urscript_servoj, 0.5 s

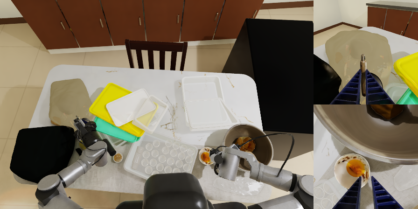R joints -31 -87 44 -141 -54 74 34, 272 -299 95, 27 -13 -95, -81 -57 -15, 22. L joints -42 61 -63 -94 -15 74 -23, 536 436 123, 79 55 -27, 57 -82 0, 11. Camera 72 7 1215, 44 -1 -90, -6 -100 -2
servoj([-0.5423, -1.5256, 0.7608, -2.4615, -0.9426, 1.2958, 0.5999]) # right
rq_move(202) # right
servoj([-0.7304, 1.0724, -1.0943, -1.6384, -0.2544, 1.2970, -0.4052]) # left
rq_move(228) # left

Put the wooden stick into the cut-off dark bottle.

rq_move(201) # right
servoj([-0.7276, 1.0653, -1.0970, -1.6287, -0.2594, 1.2949, -0.4092]) # left
rq_move(255) # left
